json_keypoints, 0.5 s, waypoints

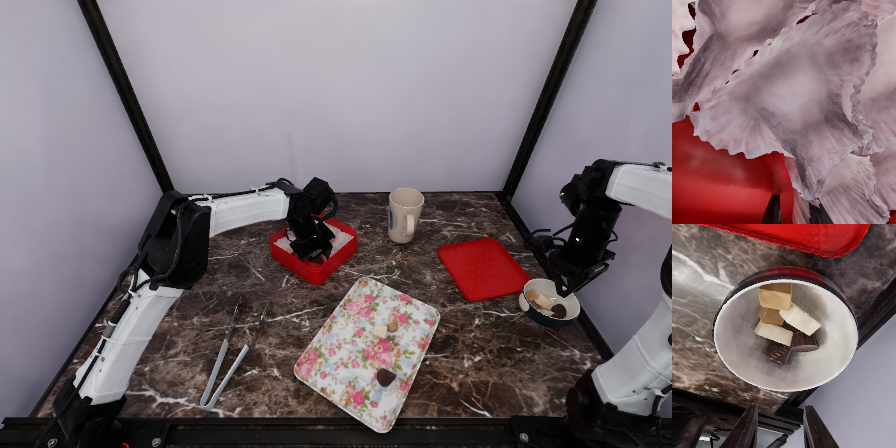R 246 -471 115, -17 -5 -98, 43 -90 -3, 31. L 419 43 24, 17 -26 -95, 53 -79 32, 18. Camera -171 -3 652, 76 1 -65, 0 -100 -1
{"right": {"points": [266.4, -465.0, 233.2, 234.4, -448.3, 115.9, 256.7, -494.6, 114.4]}, "left": {"points": [398.6, 74.7, 137.9, 429.4, 28.1, 30.0, 409.4, 57.7, 18.1]}}

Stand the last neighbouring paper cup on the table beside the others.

{"right": {"points": [266.4, -465.1, 233.1, 234.5, -448.7, 115.8, 256.5, -494.3, 114.4]}, "left": {"points": [399.0, 74.5, 140.9, 426.3, 33.2, 31.0, 413.9, 51.7, 23.4]}}
